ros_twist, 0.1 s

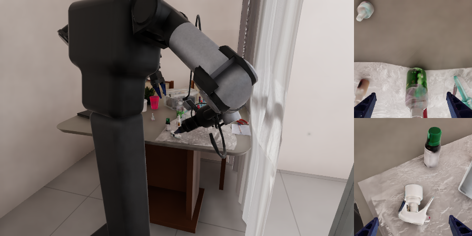R 212 -134 51, 11 84 -53, 99 -13 -1, 75. L 415 144 135, 8 -27 -96, 95 32 -1, 76. Camera -519 -638 442, 76 55 -35, 59 -81 0

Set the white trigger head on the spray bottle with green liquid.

right_twist: {linear: {x: 0.000, y: 0.000, z: 0.000}, angular: {x: 0.00, y: 0.00, z: 0.00}}
right_gripper: {position: 0.075}
left_twist: {linear: {x: 0.009, y: -0.148, z: -0.075}, angular: {x: -0.91, y: -0.13, z: -0.19}}
left_gripper: {position: 0.077}
